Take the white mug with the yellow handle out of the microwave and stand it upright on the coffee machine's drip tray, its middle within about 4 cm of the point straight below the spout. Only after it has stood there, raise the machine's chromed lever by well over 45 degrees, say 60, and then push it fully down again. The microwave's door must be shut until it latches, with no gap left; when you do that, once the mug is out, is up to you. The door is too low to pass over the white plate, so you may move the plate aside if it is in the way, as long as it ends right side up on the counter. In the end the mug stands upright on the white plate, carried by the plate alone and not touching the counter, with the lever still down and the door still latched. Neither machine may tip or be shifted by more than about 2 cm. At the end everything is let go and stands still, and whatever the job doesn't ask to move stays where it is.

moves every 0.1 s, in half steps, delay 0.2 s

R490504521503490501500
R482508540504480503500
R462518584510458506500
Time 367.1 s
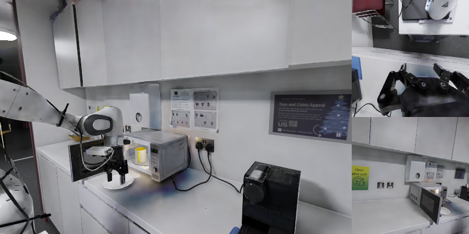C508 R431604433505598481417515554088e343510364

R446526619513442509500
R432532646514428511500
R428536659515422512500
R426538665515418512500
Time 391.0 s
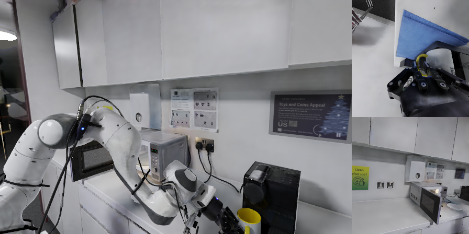C508 R556624377572561466537508593027e416530390

R461424493505466515507
R472436489505466515510
R477448489505466513500
R479458493504466512510
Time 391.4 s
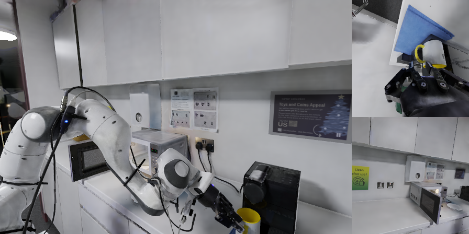C508 R553611379573564478524505597044e408523386

R479462495504466512505
R481460498504462507510
R484456499504458503505
R487456502504454500511
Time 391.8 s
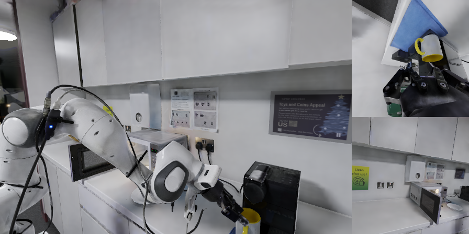C508 R555603378573568493508501600053e405522375

R493460504505450497506
R500462509507444492511
R509458513509440487506
R519452520514436479511
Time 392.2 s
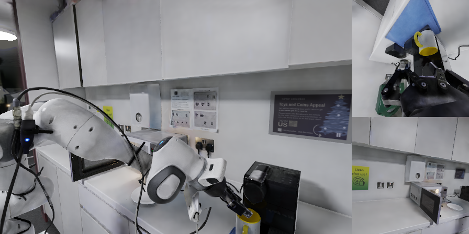C508 R555595378574566510488498599065e401523360

R525444523518432473506
R528440529520428468510
R527436531522428464505
R525436532521430462509
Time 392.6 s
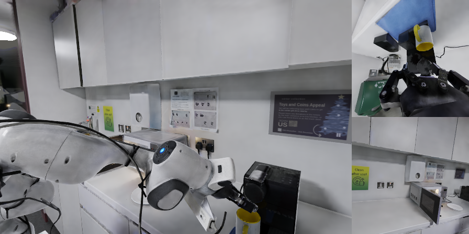C508 R557589379573559534461496592077e400535339

R523434533521432462500
R517442529519442466506
R512446528514452470500
R507456528509468478500
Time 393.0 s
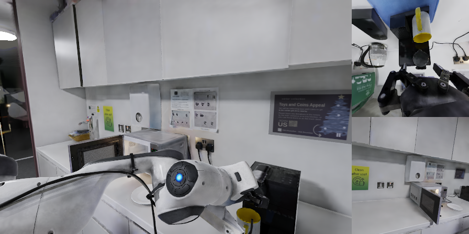C508 R560584380567547557437495578086e403555324

R502458530504478485500
R495460530499484489500
R489460528496486491500
R488460524494488492500
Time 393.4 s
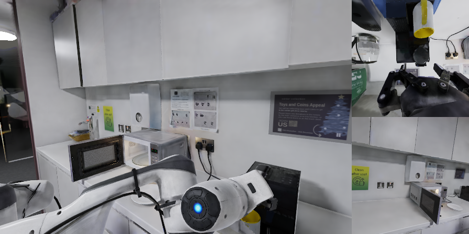C508 R563582381562535570426495568088e408569321

R486462521494488492500
R488470517495490494500
R492484511496494496500
R496494504
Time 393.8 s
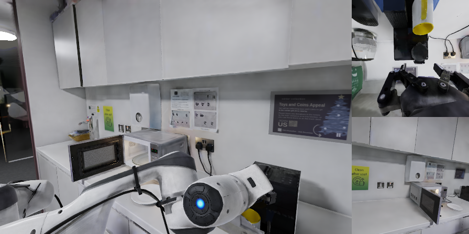C508 R563578383560534572424498565088e408570321

hold
hold
hold
hold
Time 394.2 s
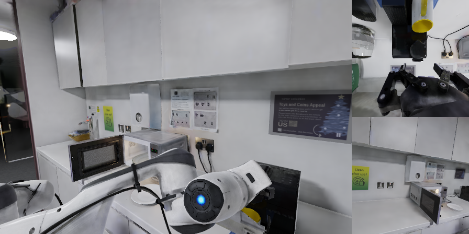C508 R562577384559533573422500563088e408569321

R499504498
R499506498
R499506498
R499506498
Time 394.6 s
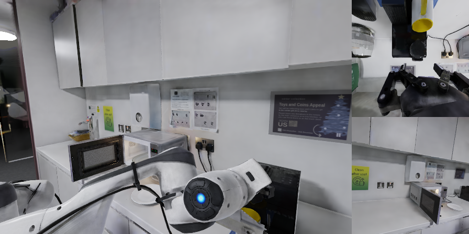C508 R562576384559533573422500563088e408569322

R497504499
hold
hold
hold
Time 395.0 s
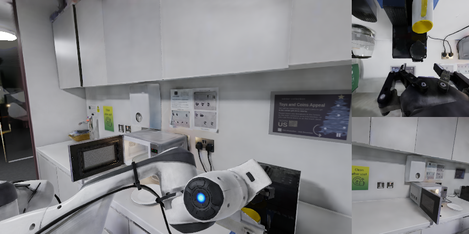C508 R562577384559534573422500563088e408568322

hold
R515502521
R531504543
R548506559
R560504566
R560500553
R552498537
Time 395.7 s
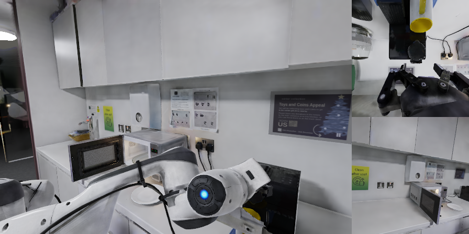C508 R564578390558535574421500562088e411568324

R538496514503504501493
R527498500501504502493
R519500493501504502494
R514502493
